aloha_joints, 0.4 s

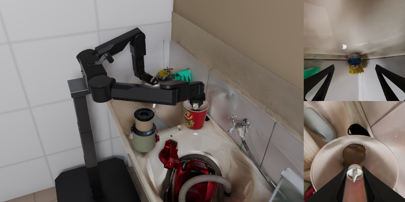R joints -95 37 111 -59 -89 40 58, 572 -258 402, 13 18 -97, 88 -48 3, 36. L joints -73 -177 -6 102 16 4 -46, 501 292 310, 74 27 -62, -34 94 -1, 99. Camera -212 -1445 1393, 31 76 -56, 93 -38 0
[-1.278, -3.086, -0.112, 1.775, 0.276, 0.068, -0.798, 0.99, -1.656, 0.651, 1.943, -1.038, -1.552, 0.695, 1.008, 0.36]

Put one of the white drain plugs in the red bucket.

[-1.278, -3.086, -0.112, 1.775, 0.276, 0.068, -0.798, 0.99, -1.587, 0.648, 1.943, -1.021, -1.526, 0.663, 0.953, 0.00]
